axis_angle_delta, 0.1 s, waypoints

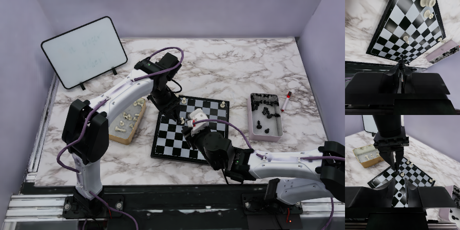R 231 -21 150, 85 48 -22, 52 -84 18, 31. L 281 24 130, 6 -24 -97, 54 -81 23, 12. Camera -169 45 953, 48 -1 -88, -2 -100 1

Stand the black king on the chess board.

right position: -0.9 -6.0 -2.4; rotation: -0.14 0.73 -0.67 13.8; gripper: 3.0
left position: -2.1 1.1 -0.9; rotation: 0.72 -0.66 0.22 11.0; gripper: 0.0
